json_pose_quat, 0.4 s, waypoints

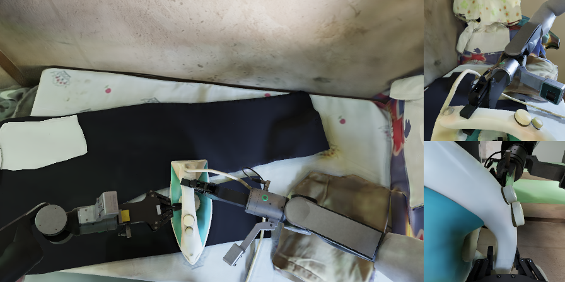R 330 101 110, 18 98 -4, 0 4 100, 28. L 281 118 85, 28 -92 -27, -96 -29 1, 0. Camera 171 29 948, 30 3 -95, 11 -99 0
{"right": {"position": [0.330, 0.101, 0.110], "rotation": [0.067, 0.061, 0.717, 0.691], "gripper": 0.028}, "left": {"position": [0.281, 0.118, 0.085], "rotation": [0.361, 0.641, -0.472, 0.485], "gripper": 0.000}}

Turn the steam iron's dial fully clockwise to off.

{"right": {"position": [0.330, 0.101, 0.108], "rotation": [0.066, 0.061, 0.721, 0.687], "gripper": 0.000}, "left": {"position": [0.287, 0.121, 0.077], "rotation": [0.363, 0.642, -0.471, 0.484]}}
